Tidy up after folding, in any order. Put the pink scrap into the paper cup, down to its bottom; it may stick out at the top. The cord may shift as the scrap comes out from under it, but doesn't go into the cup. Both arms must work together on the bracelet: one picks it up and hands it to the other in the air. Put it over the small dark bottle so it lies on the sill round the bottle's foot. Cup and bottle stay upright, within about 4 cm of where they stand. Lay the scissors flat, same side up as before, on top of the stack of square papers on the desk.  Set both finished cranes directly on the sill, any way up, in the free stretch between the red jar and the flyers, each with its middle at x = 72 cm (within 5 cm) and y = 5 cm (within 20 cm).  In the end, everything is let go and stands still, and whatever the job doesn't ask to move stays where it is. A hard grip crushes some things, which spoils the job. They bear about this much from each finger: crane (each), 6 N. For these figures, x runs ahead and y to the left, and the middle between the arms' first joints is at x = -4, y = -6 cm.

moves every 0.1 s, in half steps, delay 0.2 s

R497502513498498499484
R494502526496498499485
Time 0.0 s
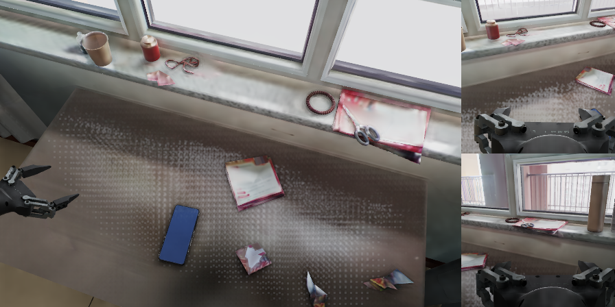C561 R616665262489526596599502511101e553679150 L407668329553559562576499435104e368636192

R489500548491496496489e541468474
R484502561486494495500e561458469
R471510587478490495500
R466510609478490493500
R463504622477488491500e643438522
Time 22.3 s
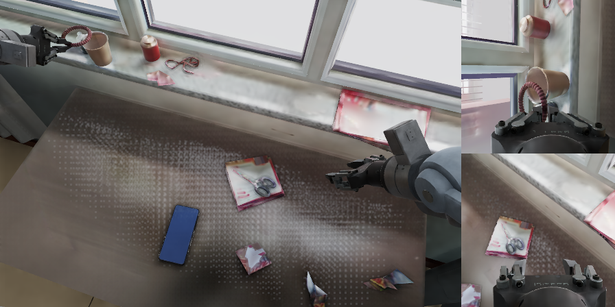C561 R558666334476585547589500546059e595550227 L382660431520564574483577438010e365609283

L470502519500494500491
L482500512
L493500506
hold
hold
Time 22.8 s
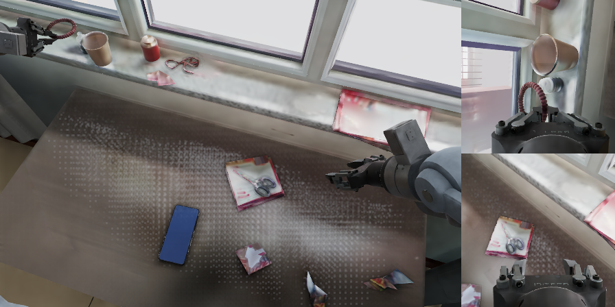C561 R558666334476585547589500546059e594549227 L375660435517564575485577438010e368608288

hold
hold
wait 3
L508508519
L517516537
L519528539
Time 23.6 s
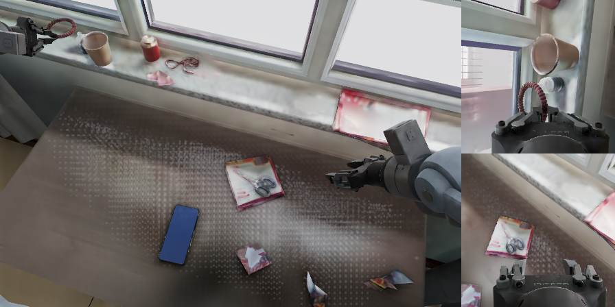C561 R558666334476585547589500546059e594549227 L376660436517564575486577438010e370609290

L509538531
L503544512
L502542500
L503538493
L506536492
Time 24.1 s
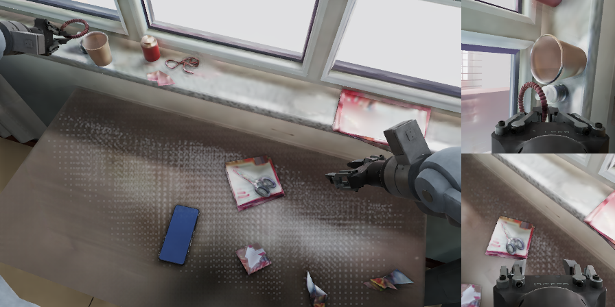C561 R558666334476585547589500546059e594548227 L380669443517564575485577438010e375610296

L506536492
L504538493
L503538495
L501536496
L501530496
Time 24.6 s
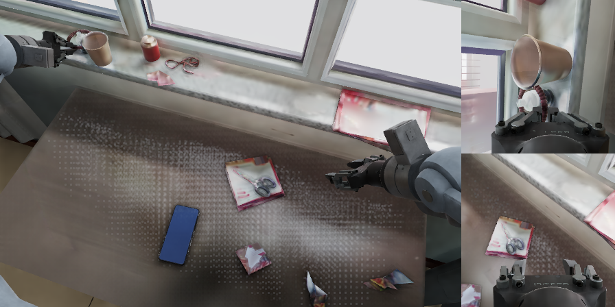C561 R558666334476585547589500546059e594548227 L382678441517564575485577438010e374612296

L500524498
L500512500500498500514
L500502500500498500511
L500498500500500500509
hold
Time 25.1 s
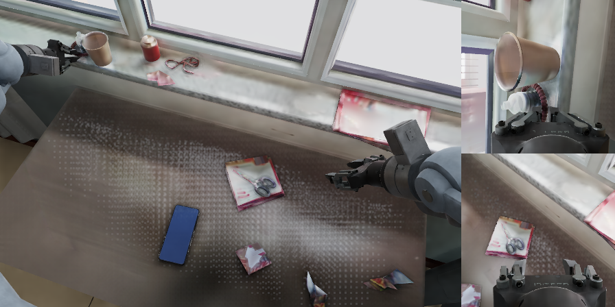C561 R558666334476585547589500546059e594548227 L382683441517564575486577438019e374613296

hold
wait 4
L495484481
L491468461
L496446439501494494500
L514432427502490489500
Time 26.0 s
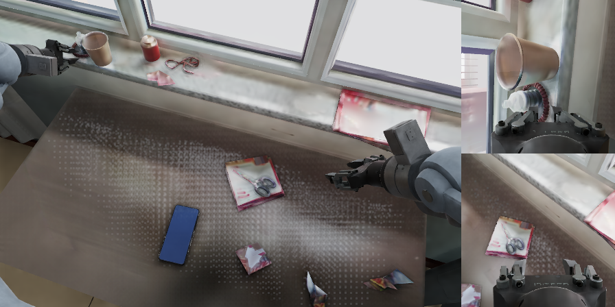C561 R558666334476585547589500546059e594548227 L378679435515564575487577437020e369613289

L549434439509470475540
L579448453512452464540
L614468459512444456530
L615474465516438453511
L617494466514436454500
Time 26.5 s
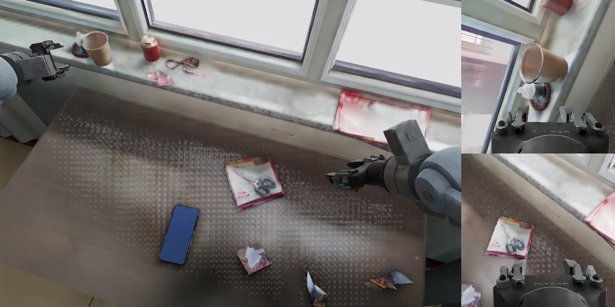C561 R558666334476585547589500546059e594548227 L389665423497555584537578450059e362611278

L616504471511434452500
L607506473513422450500e573442608
L610512468513408443500e601456632
L620532459510396438500e633470654
L626550452507386433500e664484663
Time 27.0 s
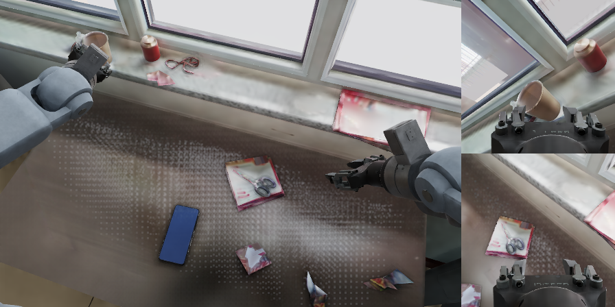C561 R558666334476585547589500546059e594548227 L410662421481549585577562482059e372606290

L631560446506382429500e687496657
L633564444504384429500e697506637
L627554456506402437500e686492600
L602528486511426452500
L551510500511440467500
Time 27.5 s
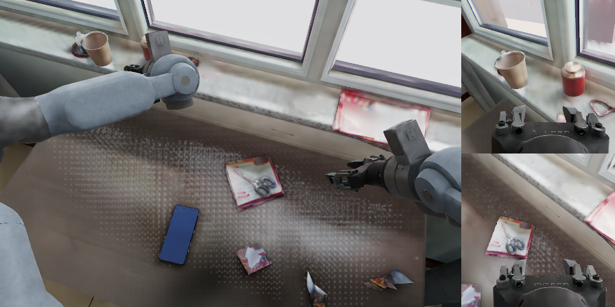C561 R558666334476585547589500546059e594548227 L443673412450564559582512556059e404602316

L549506501510454473500
L525502502506468482500
L515502503504482491500
L504500501503488495500
L508502498501492496500
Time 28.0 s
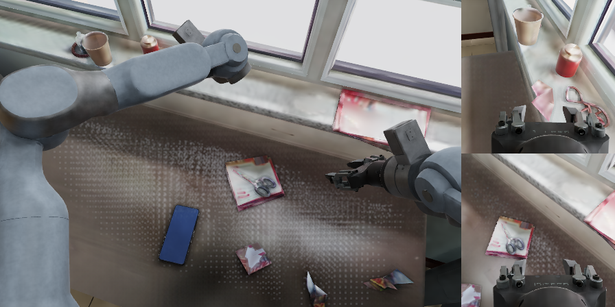C561 R558666334476585547589500546059e594548227 L454675412447572544556491583059e427598323

hold
hold
hold
hold
hold
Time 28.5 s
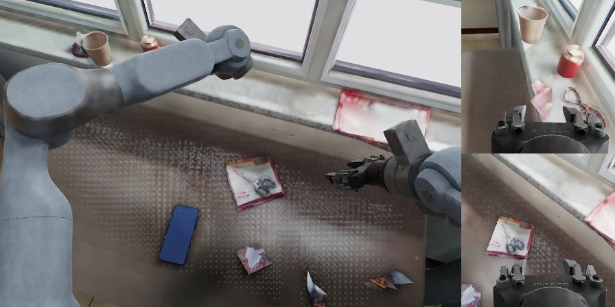C561 R558666334476585547589500546059e594548227 L455675412446573543553489584059e428599323

hold
L487514505498502500495
L474526512498504500495
L461536519
L460536524500502500500
L464534523e478538501
L468530520e482540502
L485528508
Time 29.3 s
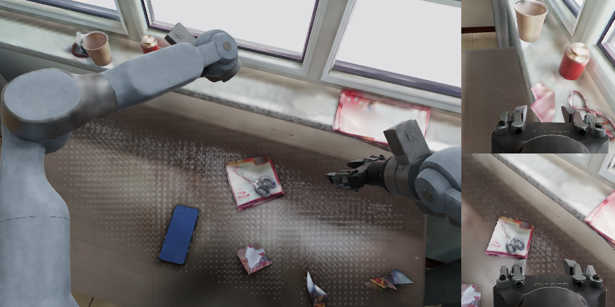C561 R558666334476585547589500546059e594548227 L447682417447573544555489583055e425603323

L493520504
L499510502500502500483
L499504502500500500483
L498502500500500502488
hold
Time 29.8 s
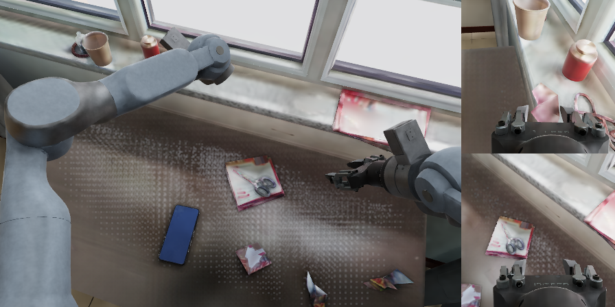C561 R558666334476585547589500546059e594548227 L445686418447573544554490583043e424607324

L500504500500502500495
L498504499500500500495
L496486491500500500506
L494470483
L494450483
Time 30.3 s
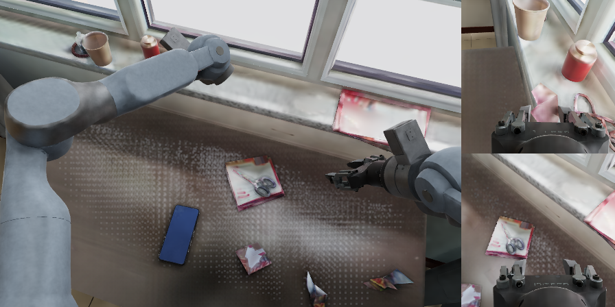C561 R558666334476585547589500546059e594548227 L445686417447573543555490583043e423606323

L495440481
L498452484
L500466490
L499484494
L498492500
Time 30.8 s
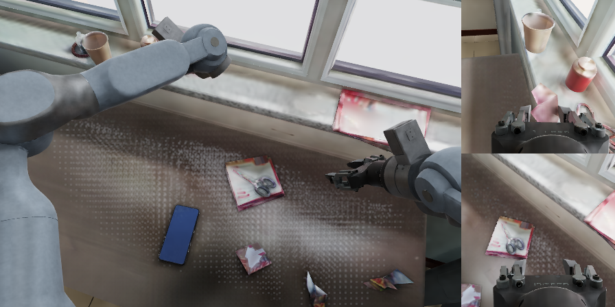C561 R558666334476585547589500546059e594548227 L444675413447573544555490583043e418601322

hold
hold
L498496500499504502500
L496496501499508504500
L494492501497516507500
L492490500494522510500
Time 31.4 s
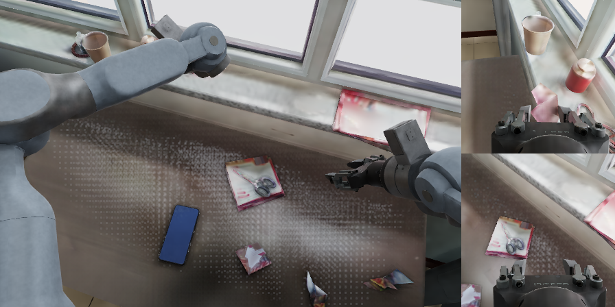C561 R558666334476585547589500546059e594548227 L443673413448572545558492581043e415599320

L490482500493530514500
L488480501490538519500
L484478500485544524500
L481476498484550528500
L480476501483552531500e463458474
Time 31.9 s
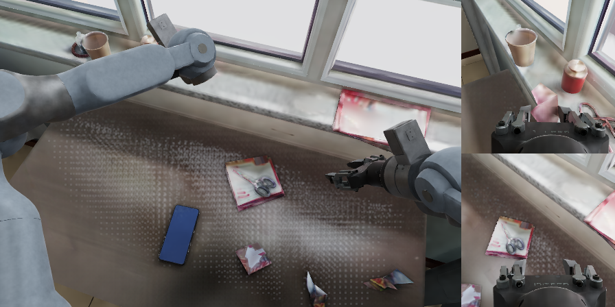C561 R558666334476585547589500546059e594548227 L439668414452568555581511558043e408594317

L479478499482552535500e469452472
L478474501484550537500
L475478500482550537500
L478480501482550539500
L478478503485548541500e481456470
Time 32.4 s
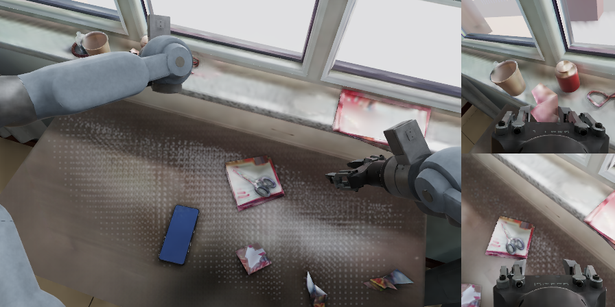C561 R558666334476585547589500546059e594548227 L433663415458564565589543516043e400586310

L476482502485548542500e487450470
L474480502486546544500
L472486503486544544500
L474486504488544544500
L468480505489542548500
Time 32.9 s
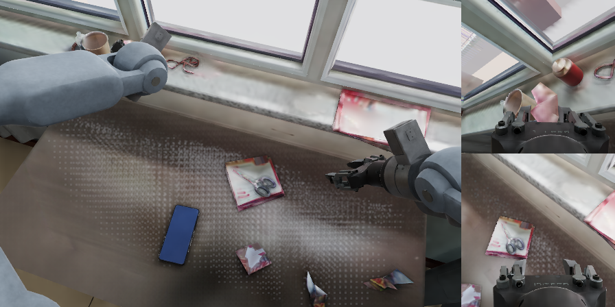C561 R558666334476585547589500546059e594548227 L427658417465557574563573473043e397575303

L466486504487540548500e541432474
L468488505485538551500e557434478
L467486508485536551500
L467490510483534551500
L463490511481532552500e593454494
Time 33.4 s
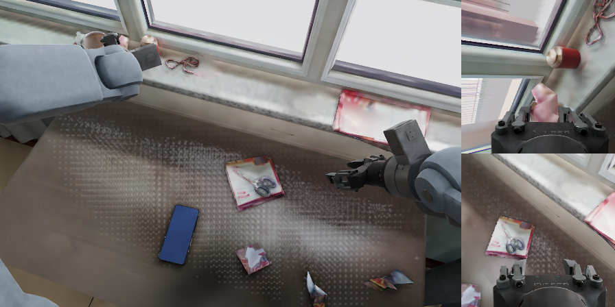C561 R558666334476585547589500546059e594548227 L420654420471552581504585447043e412557297

L466488514481530552500e606460498
L463484517484530553500
L463492517481530552500
L462496515481530552500
L465492518481530552500
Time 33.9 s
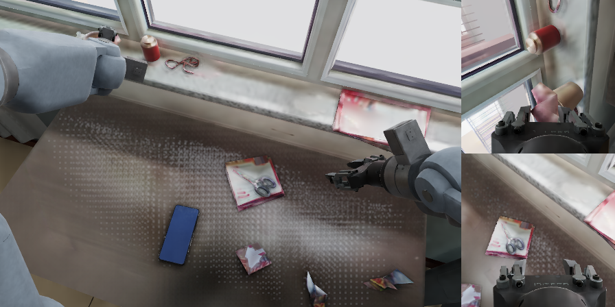C561 R558666334476585547589500546059e594548227 L413652423471552580455567441043e429551297

L463496517481530552500
L466494520483530549500e511510512
L468498520482528547500e497512513
L474498519486524538500
L479498517488522536500
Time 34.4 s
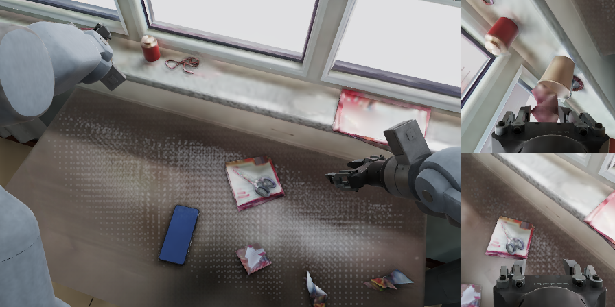C561 R558666334476585547589500546059e594548227 L406651428471552580416526452043e439552299

L480498513490518529500
L484498512493514522500e481506507
L487498507495508515500e466502502
L495498505499504506500
L506494507
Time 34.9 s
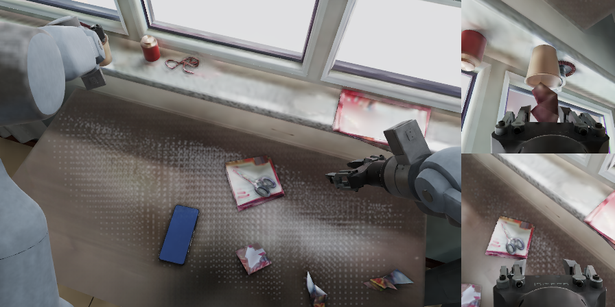C561 R558666334476585547589500546059e594548227 L401652430470552580406500465043e440554302

L503496503
L500498502
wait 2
L492500520
L485500541
L485516542
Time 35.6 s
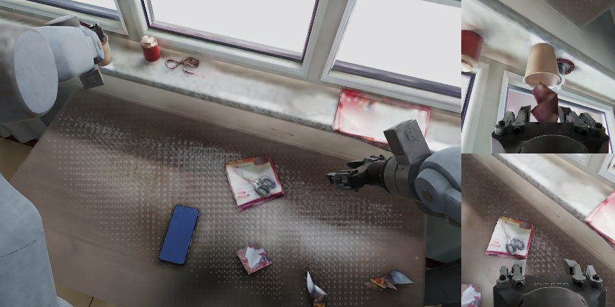C561 R558666334476585547589500546059e594548227 L401651432470552580406500466043e437556303

L488528538e470536528
L494546520e469534524
L496548507
L504546501
L502540500
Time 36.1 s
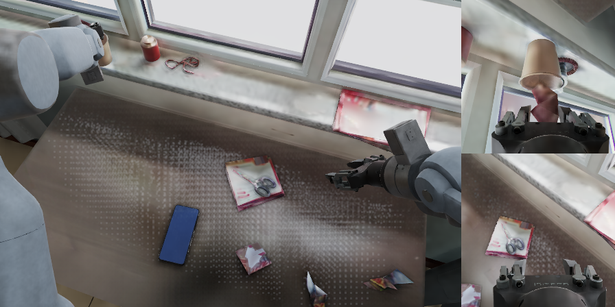C561 R558666334476585547589500546059e594548227 L398659439470551581406500466043e433563308

L502530500
L500524500
L500514500500500500514e486508503
L500504500500500500507e485502499
hold
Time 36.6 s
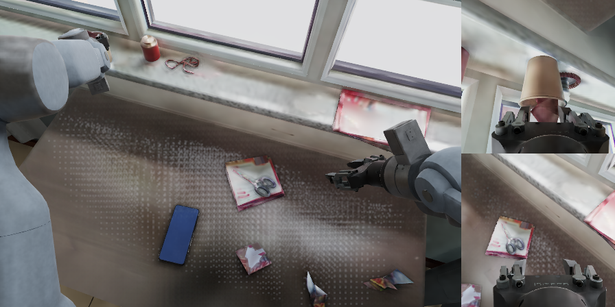C561 R558666334476585547589500546059e594548227 L398667439470551581406499466045e433567311

L502496501
hold
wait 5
R500508490500502500500 L505486485
R499516480498504499500 L510472471
R498534455493504497500 L509460453
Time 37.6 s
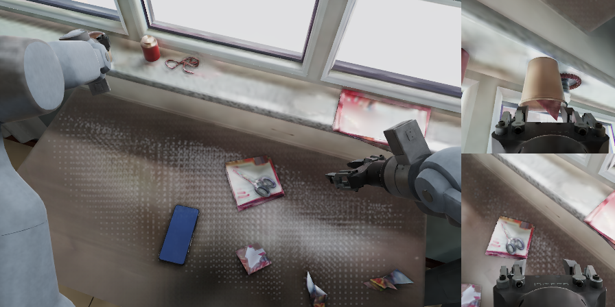C561 R558667333476585547589500546059e594548227 L399666438470551581406500466050e431565309

R498544441491506498500 L502460440
R495560417487508497500 L471466422
R495570402485510495500 L444476409e448446438
R492578395483510496500 L426486402e438452437
R491578393483510496500 L427488406
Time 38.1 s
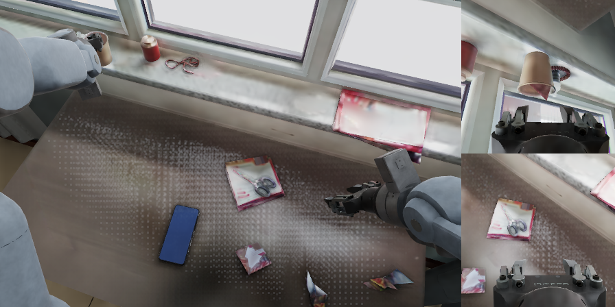C561 R559679317483590541592500540059e595549226 L395654423471550581406499466050e428553299

R491580391483510496500e522522507 L443490425
R490580389483510496500e526528514 L453494439
R489578392481512498500 L472498461
R491578391481512496500 L482500475
R492574397483510496500 L493502489
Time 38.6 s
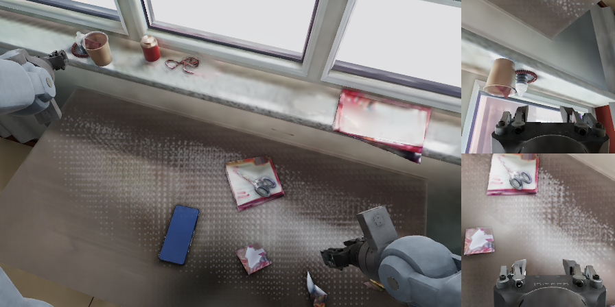C561 R558700289492596528596500529059e598554231 L382651406470551581406500466050e419545287

R491570399483508496500e524544540 L497502495
R495550427487506497500e523540527 L499502496
R490534451492504500500 L499502496
R496518474 L498502499
R495512481 L498502499
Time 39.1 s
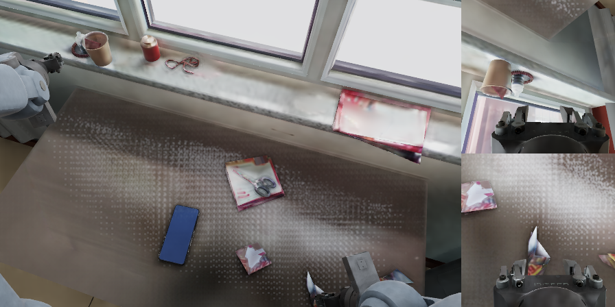C561 R557713272496598519597499523059e601560238 L381651406470551581406500466050e419544286

R499510486498502500500
R499510486
R500506492
R501502494
hold
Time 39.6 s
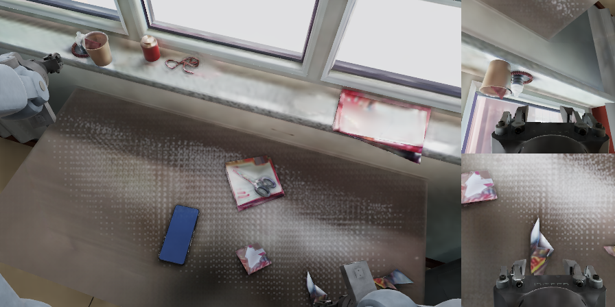C561 R557715269496598517597500523059e602563240 L381651406470551581406500466050e419544286

hold
hold
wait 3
R495518514
R492534527
R496548528
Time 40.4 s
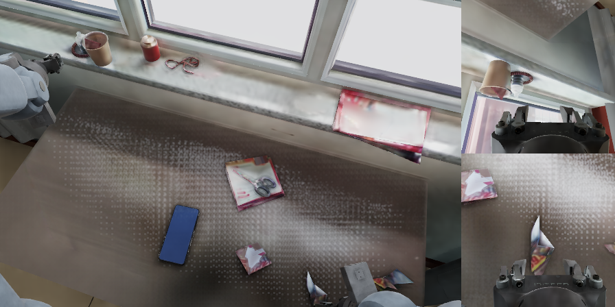C561 R556716269496598517597500522059e602565242 L381651405470551581406500466050e419544286

R499552523
R499542513
R499532506
R501520504
R501514504
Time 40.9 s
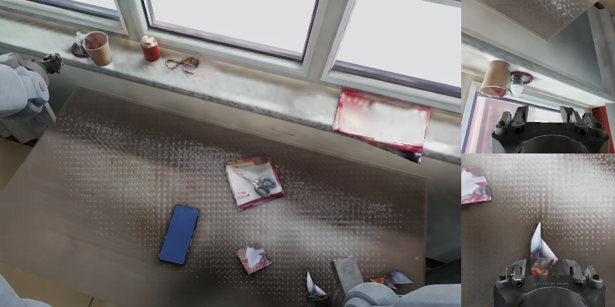C561 R555727273496598517597500522059e602574252 L381651405470551581406500466050e419544286

R501506504500498498484
R501504504500498498484
R500502502500500500489e507506496
Re509506494
hold
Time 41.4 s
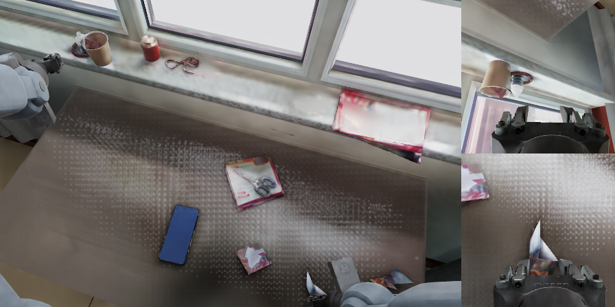C561 R555728273496598517597500523045e602575253 L381651405470551581406500466050e419544286

hold
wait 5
R500480502
R500460502
R500440508
R502434510
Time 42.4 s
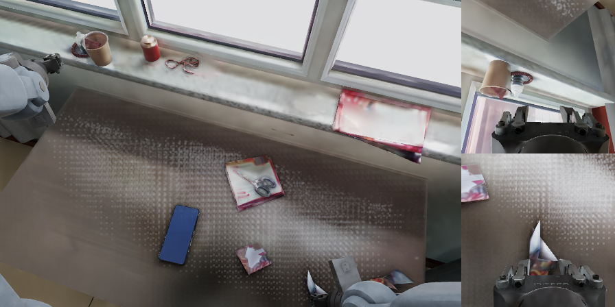C561 R555725274497598517597499523045e603572250 L381651405470551581406500466050e419544286

R503446512
R500462508
R498482500e509494475
R498494500e511504487
hold
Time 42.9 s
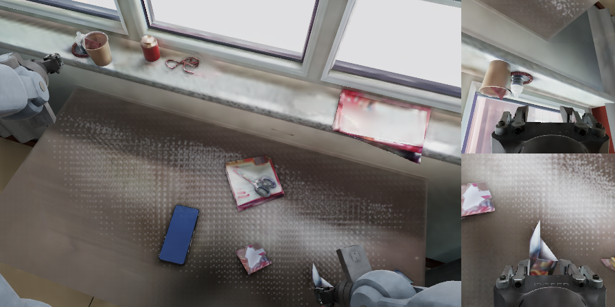C561 R556714276497599517597499523045e602563241 L381651405470551581406500466050e419544286

hold
hold
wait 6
R496492511
R493486524502502500500
R491472556508504500500
